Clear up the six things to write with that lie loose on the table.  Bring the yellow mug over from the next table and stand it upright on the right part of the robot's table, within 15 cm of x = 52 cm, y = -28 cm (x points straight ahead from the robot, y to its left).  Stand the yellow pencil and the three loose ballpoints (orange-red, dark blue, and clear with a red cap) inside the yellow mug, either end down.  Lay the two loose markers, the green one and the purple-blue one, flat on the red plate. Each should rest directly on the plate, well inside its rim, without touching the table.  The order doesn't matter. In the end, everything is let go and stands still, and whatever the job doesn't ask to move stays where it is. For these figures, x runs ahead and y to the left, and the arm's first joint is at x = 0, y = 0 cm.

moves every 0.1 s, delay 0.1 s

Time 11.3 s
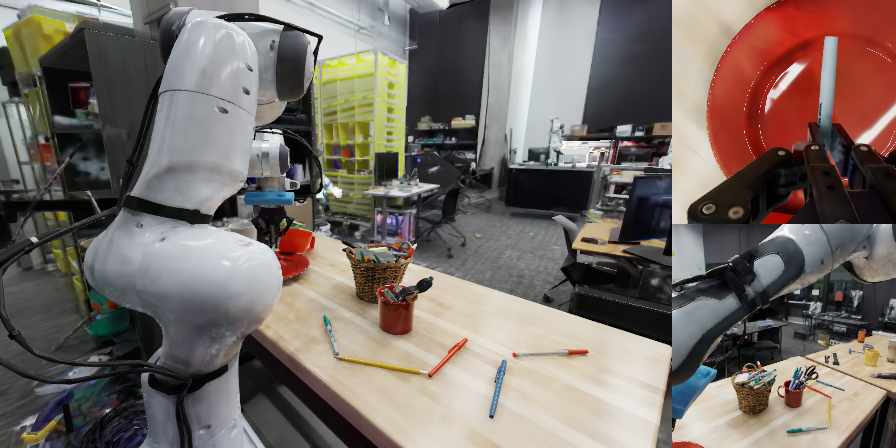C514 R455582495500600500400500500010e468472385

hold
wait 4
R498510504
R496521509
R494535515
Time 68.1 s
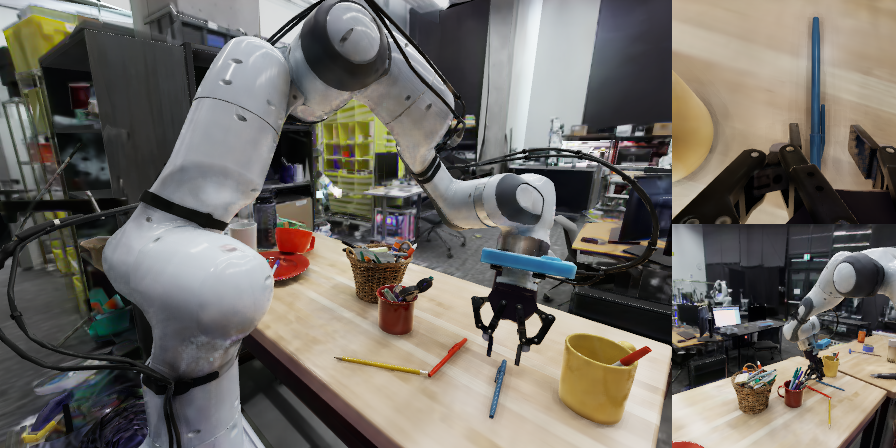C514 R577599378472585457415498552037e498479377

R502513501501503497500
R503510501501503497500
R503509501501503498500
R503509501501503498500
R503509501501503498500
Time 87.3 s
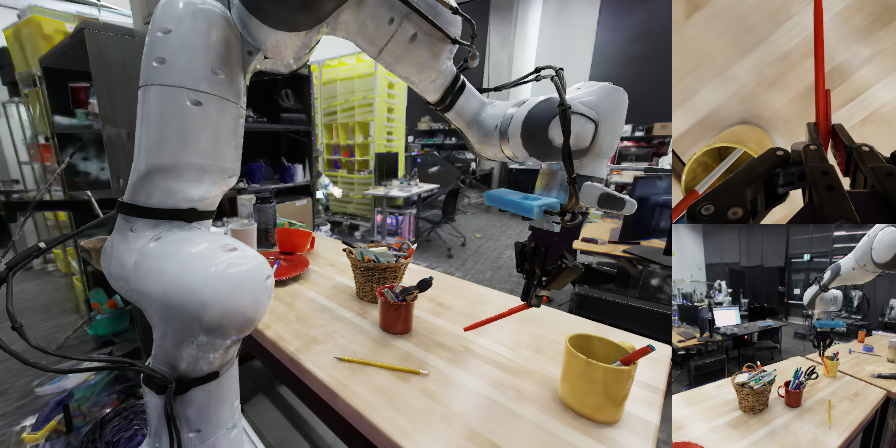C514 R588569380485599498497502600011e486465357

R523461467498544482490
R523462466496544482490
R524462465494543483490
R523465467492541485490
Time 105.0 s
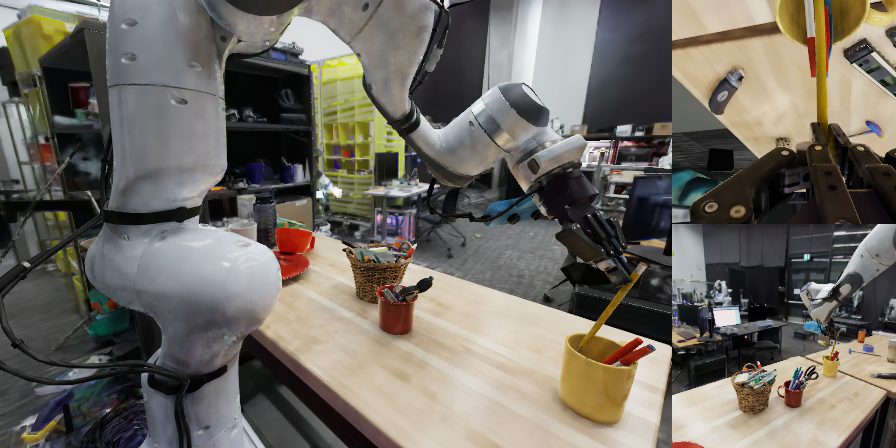C514 R604553358530573439589502546006e480462353

R502537505
R502529504
R503519503
R503513502
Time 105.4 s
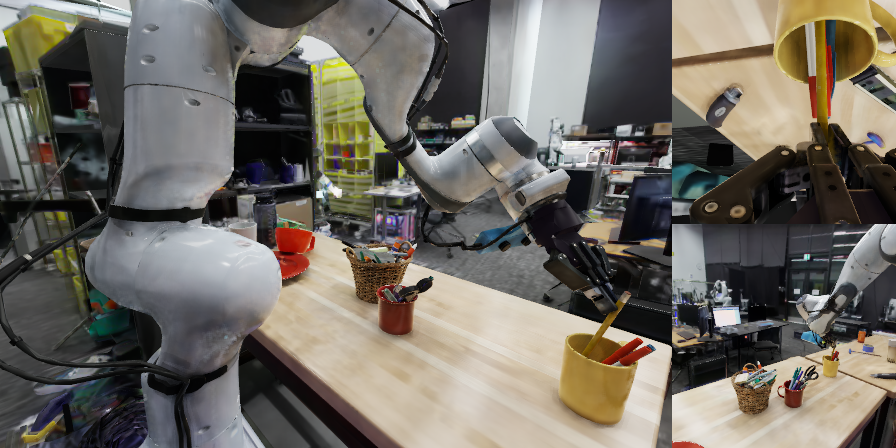C514 R603563359531571437589502546006e482464359

R503509501
R503508501
R503508501
R502507500
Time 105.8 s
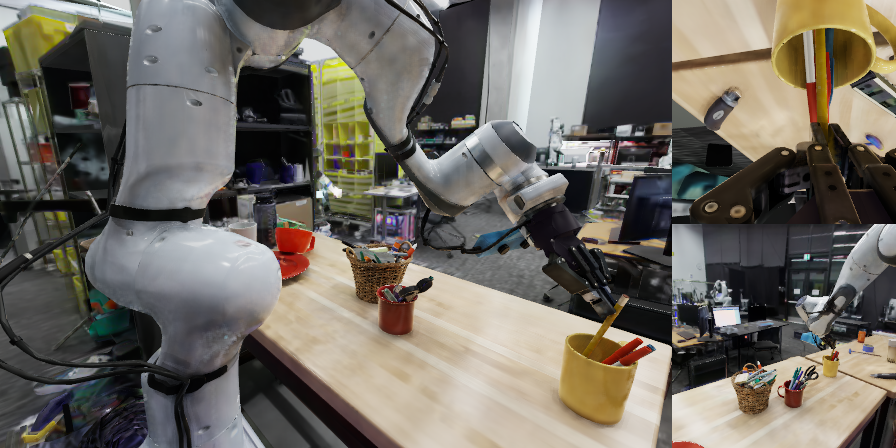C514 R604564360532572438588501547006e483464359

R502505498
R501502498
hold
hold
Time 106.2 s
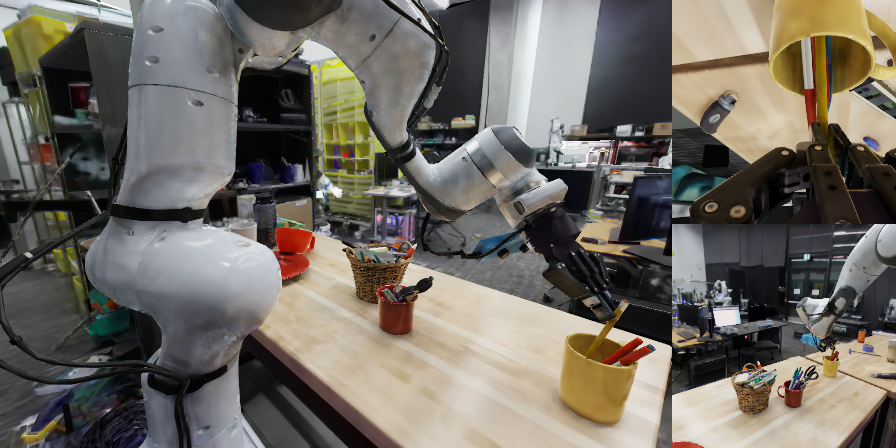C514 R604566360533572438588501548006e483465360

hold
hold
hold
R500499501500500500521
R500499501500500500521
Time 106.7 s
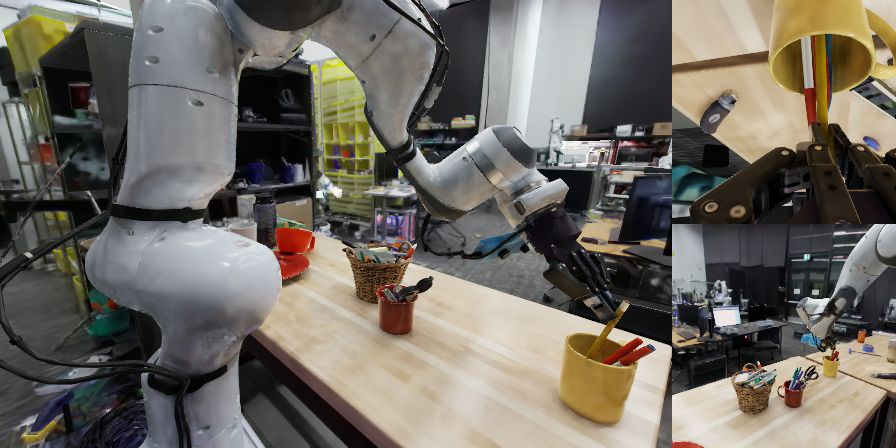C514 R604566359533572438588501548006e483465360

R500499501500500500520
R500499501500500500510
hold
hold
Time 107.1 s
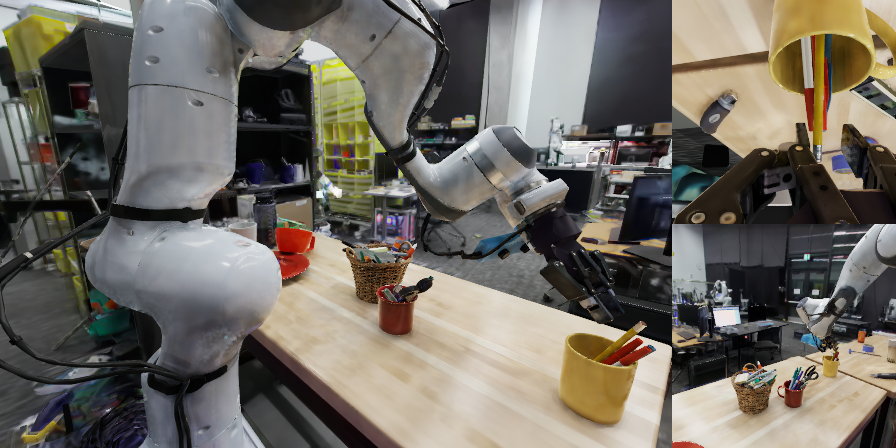C514 R604566359533572438588501548027e483465360

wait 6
R496488507
R492476514
R486460522505501502540
R480448527509501505540
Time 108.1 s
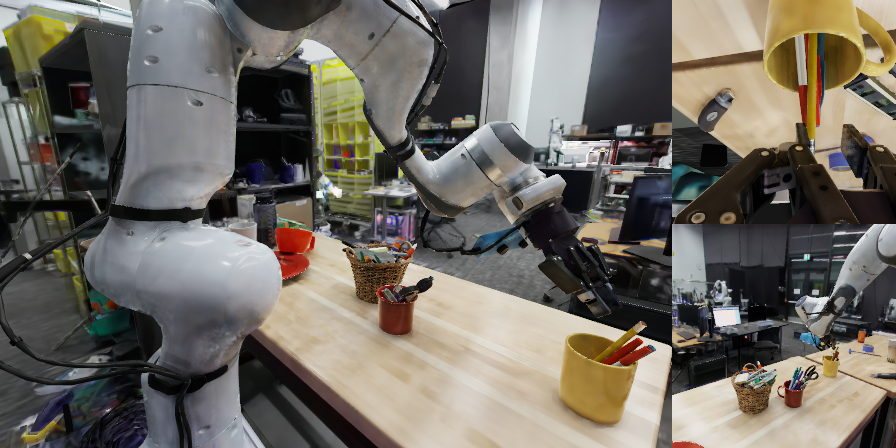C514 R604563362534571439588500548028e482464359

R479449525517501510540
R479455520523500515540
R483467512521499515535
R486477507517499512526
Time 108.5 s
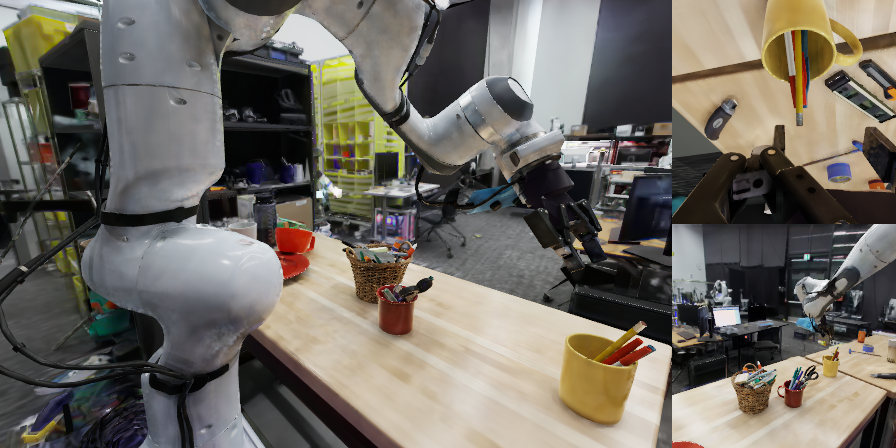C514 R601549370529582450588497547061e478462352

R490489503510499509517
R491498502505499507507
R493502501502499505500
R494503501501499504500
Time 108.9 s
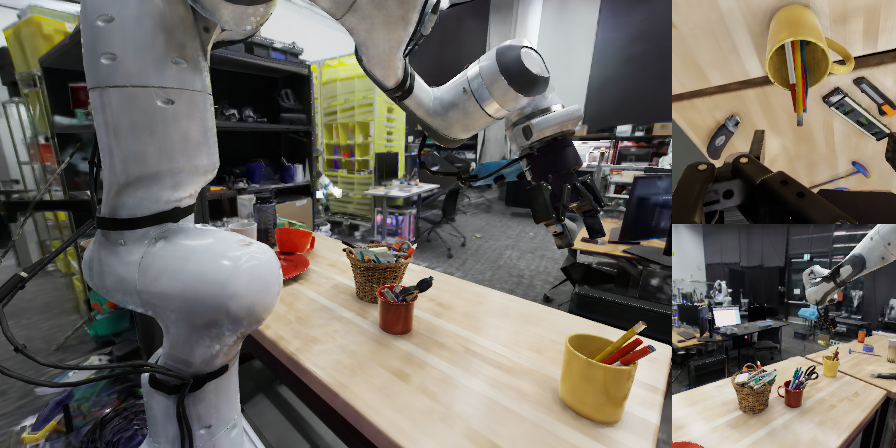C514 R599544371524588460588497547083e476461347

R494503500501499504500
R494503500501499504500
R495502500501500503500
R497501500
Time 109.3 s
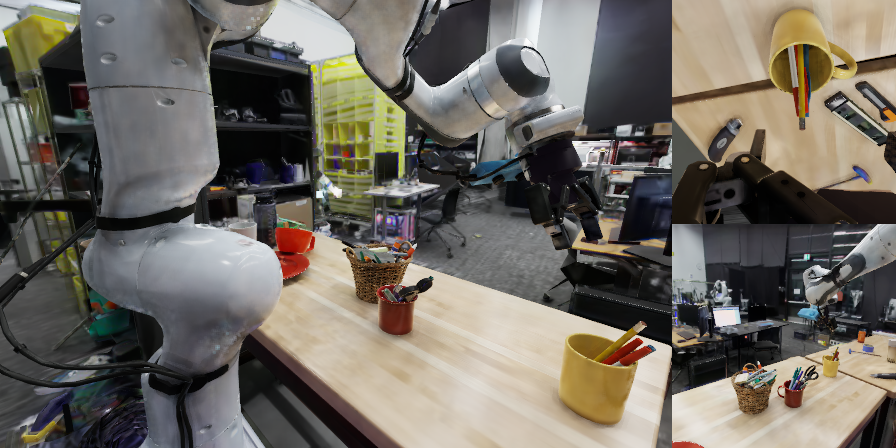C514 R598545371523589460588499547082e476461347

hold
hold
hold
hold
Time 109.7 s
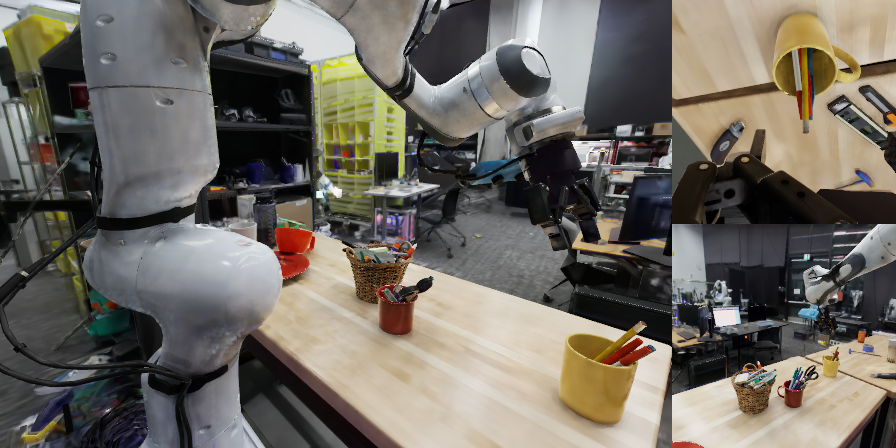C514 R598545371521589461588500547082e476461347

hold
hold
hold
hold
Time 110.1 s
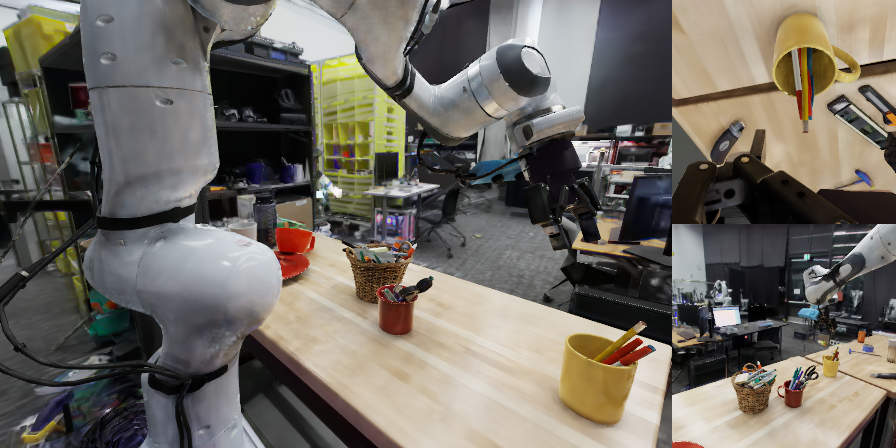C514 R598545371521589461588500547082e476461347

hold
hold
hold
hold
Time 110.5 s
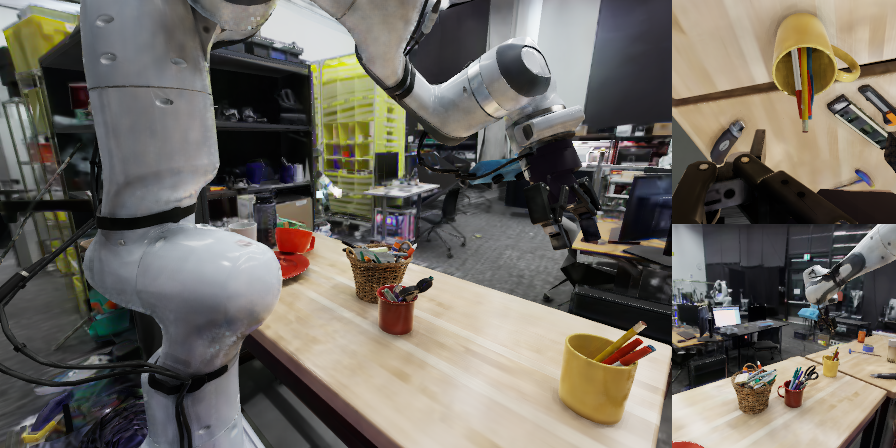C514 R598545371521589461588500547082e476461347

hold
hold
hold
hold
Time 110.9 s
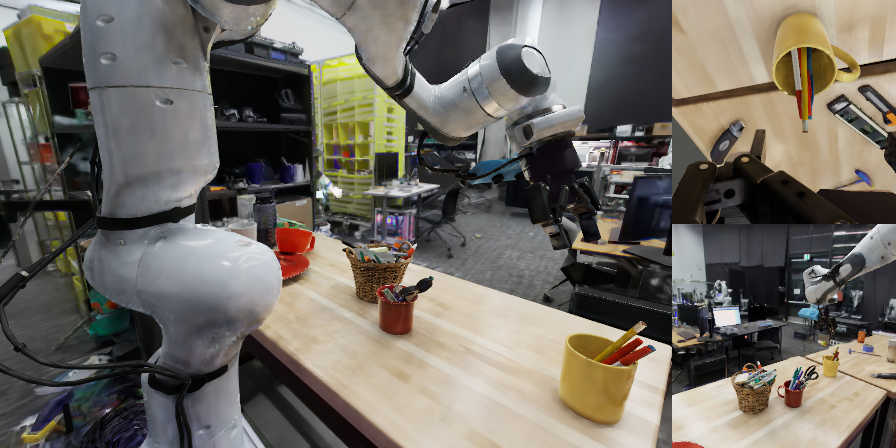C514 R598545371521589461588500547082e476461347

done
